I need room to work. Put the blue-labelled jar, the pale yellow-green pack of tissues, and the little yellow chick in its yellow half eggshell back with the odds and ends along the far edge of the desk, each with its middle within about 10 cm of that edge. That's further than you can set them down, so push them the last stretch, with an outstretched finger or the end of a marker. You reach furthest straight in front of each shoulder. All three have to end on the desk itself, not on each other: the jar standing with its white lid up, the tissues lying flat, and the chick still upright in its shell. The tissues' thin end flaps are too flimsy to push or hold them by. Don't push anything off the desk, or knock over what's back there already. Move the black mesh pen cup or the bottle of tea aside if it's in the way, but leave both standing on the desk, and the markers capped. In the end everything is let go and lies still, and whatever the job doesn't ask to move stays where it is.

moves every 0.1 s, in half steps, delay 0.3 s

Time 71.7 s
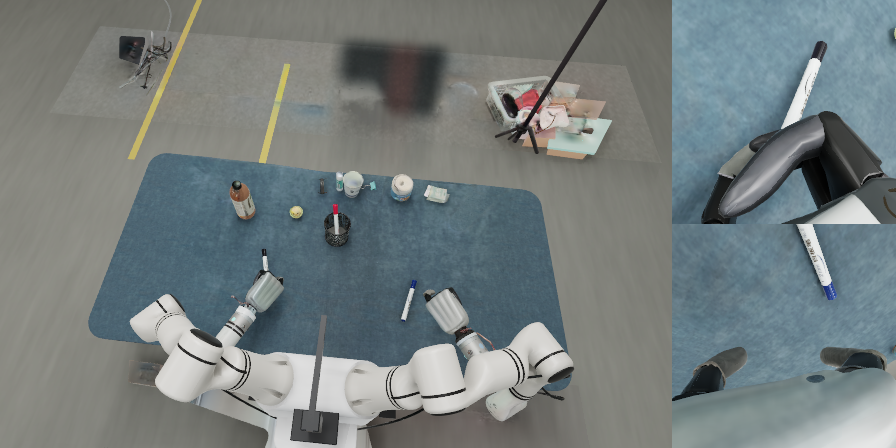C562 R580783339514587548436471571063e608707287 L449801361492586551575472560015e400731316

L521476530489482469490
L521478530489482469490
L519478530489482469490
L517478530489482469490
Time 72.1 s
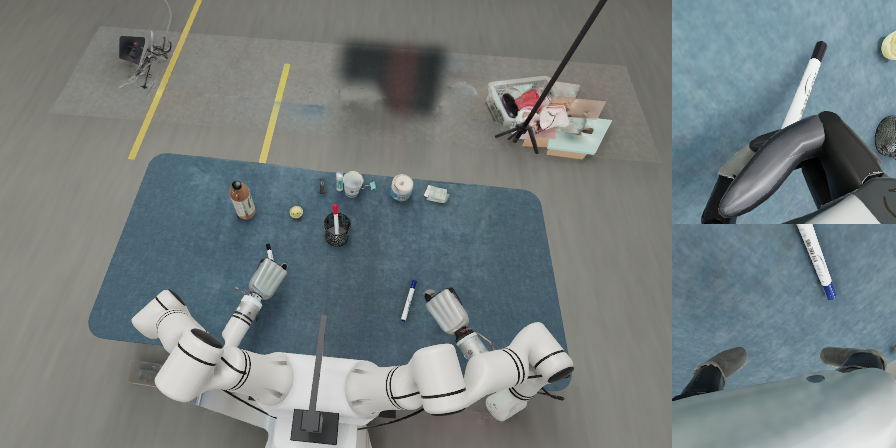C562 R580783339514587548436471571063e608707287 L455796367506590543559462571015e400730318

L516478532489484469490
L516478532486484467490
L512478533487482469490
L512480533489482469490
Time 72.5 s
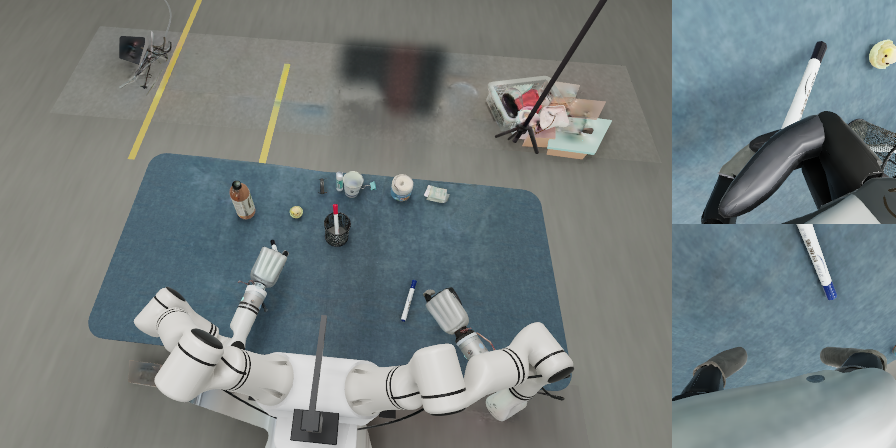C562 R580783339514587548436471571063e608707287 L459791373522590537539457581015e401730319

L510480533489482469490
L507482531489482469490
L508482533488482467490
L506484534487482469490
